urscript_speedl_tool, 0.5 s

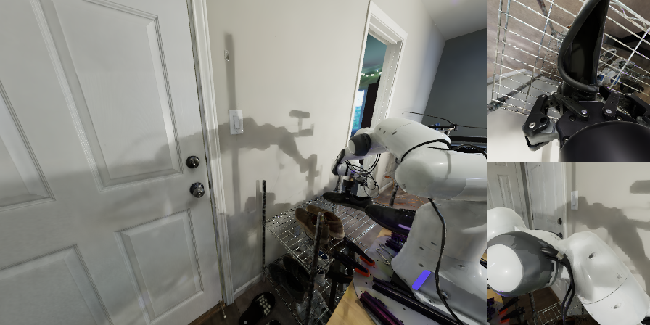R 789 608 960, 1 100 -3, -60 -2 -80, 87. Camera 525, -1 27 96, 100 4 0

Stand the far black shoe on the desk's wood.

speedl(in_tool([0.001, 0.000, 0.000, 0.00, -0.01, 0.01]), a=5)
rq_move(137)
